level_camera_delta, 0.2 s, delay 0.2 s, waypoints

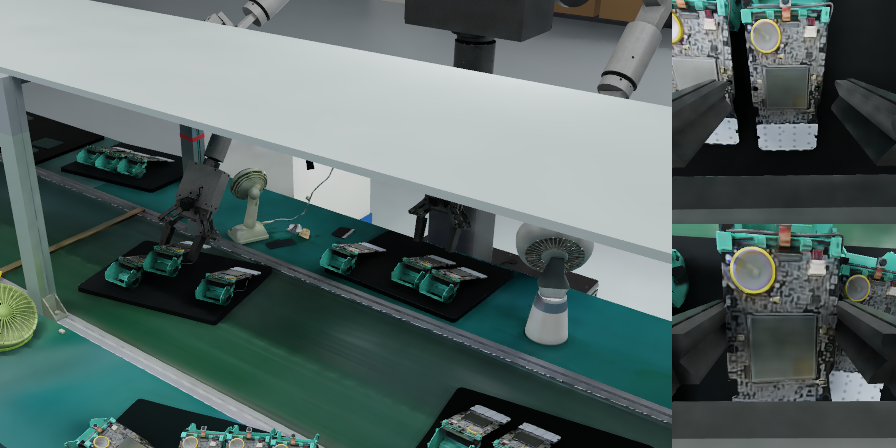R -352 858 1647, -34 81 -48, -89 -12 44, 65. L 221 857 1680, -19 95 -27, -78 2 62, 72. Camera 934, 0 43 90, 100 0 0

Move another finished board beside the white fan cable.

R500500500500500500490 L553461447502507502502
